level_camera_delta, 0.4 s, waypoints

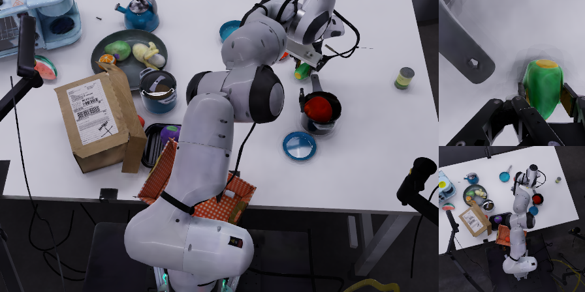R 268 1266 1056, 0 100 0, -79 0 61, 45. Camera 1293, 0 86 52, 100 0 0

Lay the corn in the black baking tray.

R499475500500500500459
